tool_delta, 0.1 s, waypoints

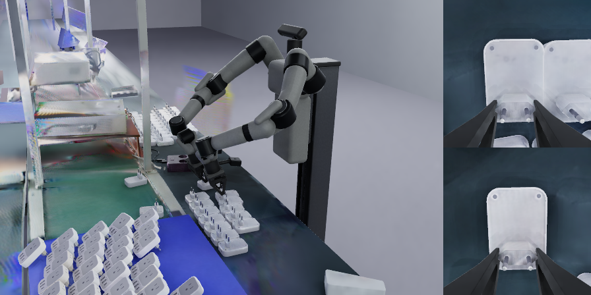R -73 778 1764, 28 95 15, 49 -1 -87, 34. L -2 779 1654, 31 95 7, 24 -1 -97, 34. Camera 818, 0 34 94, 100 0 0

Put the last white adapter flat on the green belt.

R513502472500501500466 L513497472500501500466
